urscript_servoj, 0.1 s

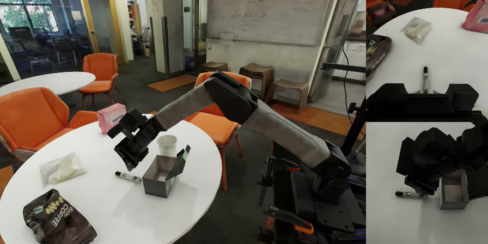R joints 1 151 115 -12 1 1, 611 3 72, 66 -1 -75, -1 -100 0, 37. Camera 224 456 573, 31 -82 -49, -94 -35 -3
servoj([0.0089, 2.6366, 2.0020, -0.2168, 0.0195, 0.0146])
rq_move(129)

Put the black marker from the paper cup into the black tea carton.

servoj([0.0140, 2.6441, 2.0020, -0.2060, 0.0242, 0.0159])
rq_move(131)
